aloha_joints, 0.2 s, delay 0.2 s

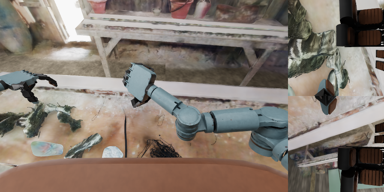R joints 158 -93 -9 84 -20 -50 -143, 483 -8 243, 52 -58 -63, -84 -47 -26, 108, tips -76 -55 120, -108 -177 111, -83 -189 108, -14 -82 62, 5 -92 53. L joints -107 -59 -132 64 -80 -77 -101, 519 531 138, -24 1 -97, 97 -6 -24, 116, tips -79 57 118, -105 187 105, -80 198 102, -12 82 61, 8 92 53. Torso joints 170. Base. Head 0 50. Camera 59 -1 678, 64 0 -77, 0 -100 0
[-1.876, -1.034, -2.298, 1.111, -1.399, -1.338, -1.755, 0.79, -0.079, 0.057, 0.118, -0.105, 0.187, 0.105, -0.080, 0.198, 0.102, -0.012, 0.082, 0.061, 0.008, 0.092, 0.053, 2.763, -1.626, -0.156, 1.470, -0.355, -0.870, -2.494, 0.75, -0.076, -0.055, 0.120, -0.108, -0.177, 0.111, -0.083, -0.189, 0.108, -0.014, -0.082, 0.062, 0.005, -0.092, 0.053, 0.170, 0.000, 0.000, 0.000, 0.000, 0.871]

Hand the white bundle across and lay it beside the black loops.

[-1.876, -1.034, -2.298, 1.111, -1.399, -1.338, -1.755, 0.79, -0.079, 0.056, 0.118, -0.105, 0.187, 0.105, -0.080, 0.198, 0.102, -0.012, 0.082, 0.061, 0.008, 0.092, 0.053, 2.635, -1.711, 0.045, 1.198, -0.555, -0.704, -2.125, 0.74, -0.076, -0.055, 0.120, -0.108, -0.177, 0.112, -0.083, -0.188, 0.109, -0.014, -0.082, 0.062, 0.005, -0.092, 0.053, 0.170, 0.000, 0.000, 0.000, 0.000, 0.871]
